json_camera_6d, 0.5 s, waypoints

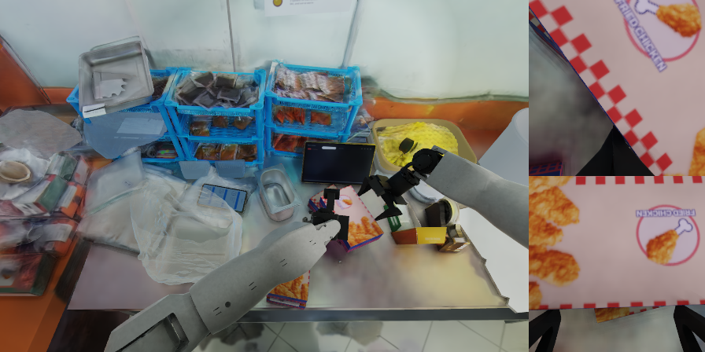R 324 94 813, -55 62 56, -34 -78 53, 90. L 207 154 800, 33 18 93, 94 5 -35, 0. Base. Head 0 55. Camera 849, 0 -58 -82
{"right": {"position": [0.324, 0.094, 0.813], "rotation": [-0.766, -0.099, -0.635, -0.341, -0.775, 0.532], "gripper": 0.090}, "left": {"position": [0.207, 0.154, 0.800], "rotation": [0.114, -0.982, 0.153, 0.936, 0.055, -0.347], "gripper": 0.000}, "base": [0.000, 0.000, 0.000], "head": [0.000, 0.954]}

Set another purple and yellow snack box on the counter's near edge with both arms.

{"right": {"position": [0.344, 0.143, 0.779], "rotation": [-0.805, -0.224, -0.549, -0.152, -0.817, 0.556], "gripper": 0.090}, "left": {"position": [0.217, 0.182, 0.780], "rotation": [0.189, -0.965, 0.182, 0.921, 0.110, -0.374], "gripper": 0.000}, "base": [0.000, 0.000, -0.001], "head": [0.000, 0.958]}
